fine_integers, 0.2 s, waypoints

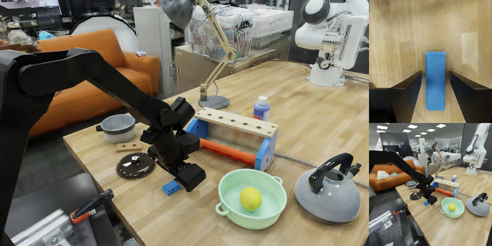R 435 33 17, 28 -4 -96, -18 -98 -1, 44. Camera 96 -318 471, 63 61 -49, 68 -74 -5
43515,3344,1680,30786,-2791,4462,4375

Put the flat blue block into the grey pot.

43511,3358,1602,30802,-2787,4265,3844
